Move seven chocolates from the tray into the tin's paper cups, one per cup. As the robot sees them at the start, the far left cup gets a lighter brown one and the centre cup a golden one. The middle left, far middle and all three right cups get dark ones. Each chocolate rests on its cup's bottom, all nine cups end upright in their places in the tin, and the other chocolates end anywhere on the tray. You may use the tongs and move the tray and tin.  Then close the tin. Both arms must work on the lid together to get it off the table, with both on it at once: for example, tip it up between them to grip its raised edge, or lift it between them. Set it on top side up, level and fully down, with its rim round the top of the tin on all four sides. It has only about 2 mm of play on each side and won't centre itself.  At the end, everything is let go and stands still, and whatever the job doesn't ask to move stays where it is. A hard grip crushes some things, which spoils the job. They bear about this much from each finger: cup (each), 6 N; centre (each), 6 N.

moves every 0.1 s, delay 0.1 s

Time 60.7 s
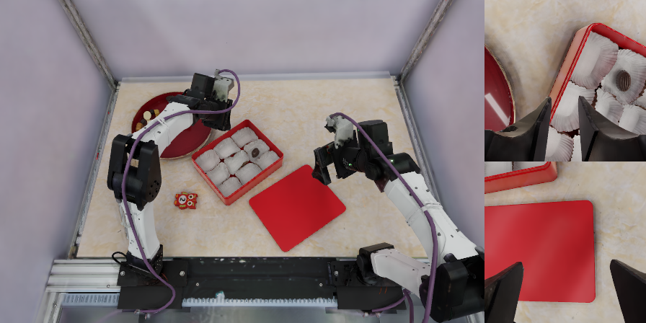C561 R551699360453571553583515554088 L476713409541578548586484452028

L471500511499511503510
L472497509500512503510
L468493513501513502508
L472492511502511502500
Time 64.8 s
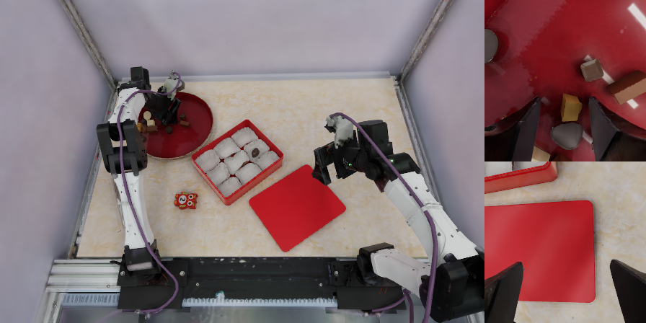C561 R551699360453571553583515554088 L424734434543581540568500427049

L503505492497500500463
L503505492497500500469
L502505493497499500478
L501505493497499501495
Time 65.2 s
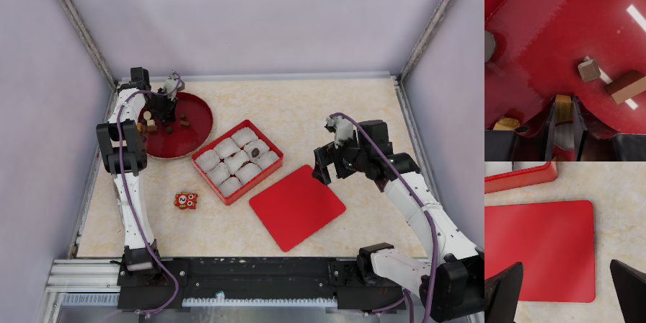C561 R551699360453571553583515554088 L425734433544580540567500426016

L501505493497499501495
L501505493497499501495
L501489491496499501505
L501472489495499501500
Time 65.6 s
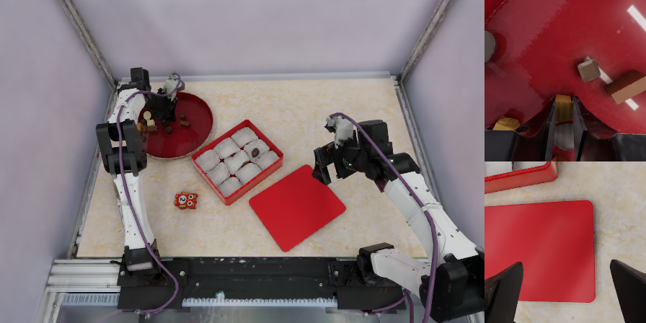C561 R551699360453571553583515554088 L425734433544580541567500426016

L503449487494499500500
L505428490494499500500
L513413494501498501500
L522413487504497501500
